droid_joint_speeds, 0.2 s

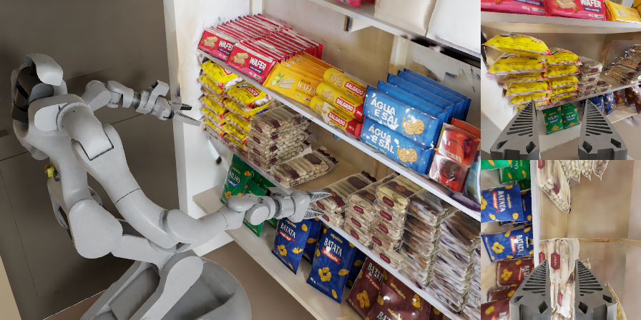R joints -72 -51 -35 -90 -34 -20 5, 470 -346 92, 93 2 -37, 37 1 93, 65. L joints 98 17 -17 -134 -10 58 -25, 329 276 189, 86 -23 -45, -26 -96 0, 119. Base. Camera -624 -1432 1308, 47 68 -56, 82 -57 0

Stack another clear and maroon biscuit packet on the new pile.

[-0.07, 0.27, -0.04, 0.45, -0.15, 0.19, -0.82, 0.45, 0.00, 0.00, 0.00, 0.00, 0.00, 0.00, 0.00, 0.01, 0.000, 0.000, 0.00]
